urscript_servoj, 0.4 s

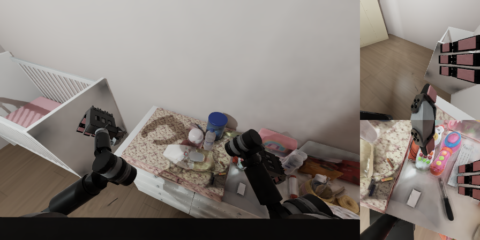R joints 129 -96 -108 -67 -58 117 88, 500 -429 82, 76 -36 -54, -65 -39 -65, 103, tips -34 88 163, 31 196 216, 26 223 192, 27 242 161. L joints 60 97 -34 -92 56 95 -20, 525 384 278, 40 -9 -91, -39 -92 -8, 61, tips -24 -98 158, -22 -160 172, -29 -182 148, -27 -201 120. Torso joints 26. Base. Camera 111 -2 862, 68 -1 -73, 0 -100 1
servoj([2.2519, -1.6793, -1.8792, -1.1775, -1.0208, 2.0338, 1.5436]) # right
rq_move(30) # right
set_thumb([-0.034, 0.088, 0.163]) # right
set_index([0.031, 0.196, 0.216]) # right
set_middle([0.026, 0.223, 0.192]) # right
set_ring([0.027, 0.242, 0.161]) # right
servoj([1.0521, 1.6941, -0.5864, -1.6113, 0.9771, 1.6528, -0.3416]) # left
rq_move(127) # left
set_thumb([-0.024, -0.098, 0.158]) # left
set_index([-0.022, -0.160, 0.172]) # left
set_middle([-0.029, -0.182, 0.148]) # left
set_ring([-0.027, -0.201, 0.120]) # left
set_torso([0.026])
set_base([0.000, 0.000, 0.0000])

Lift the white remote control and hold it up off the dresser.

servoj([2.2517, -1.6793, -1.8792, -1.1645, -1.0170, 2.0264, 1.5573]) # right
rq_move(31) # right
set_middle([0.026, 0.222, 0.191]) # right
set_ring([0.028, 0.243, 0.161]) # right
rq_move(128) # left
set_thumb([-0.025, -0.098, 0.158]) # left
set_base([0.000, 0.000, -0.0006])
